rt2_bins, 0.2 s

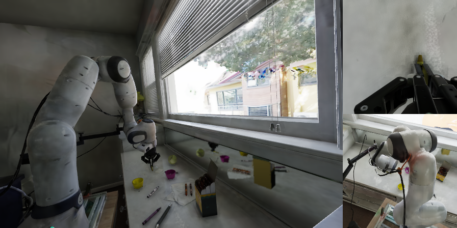R 340 428 16, 0 34 -94, 100 -1 0, 8. Camera 267 -531 415, 25 97 -6, 96 -26 -9

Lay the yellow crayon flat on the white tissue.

0 132 113 154 128 129 120 255
